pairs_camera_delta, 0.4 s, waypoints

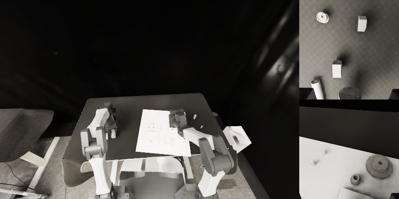R 180 181 949, -17 -21 96, 98 -14 14, 37. L -275 254 906, 0 63 78, 99 -12 11, 30. Camera 865, -2 -70 -72

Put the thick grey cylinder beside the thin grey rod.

R: position x=+7 y=-14 z=+2 rotation rx=+2.4 ry=+0.5 rz=-0.1 grip=+1 | L: position x=-3 y=+16 z=+12 rotation rx=-0.5 ry=-0.1 rz=-0.4 grip=-30
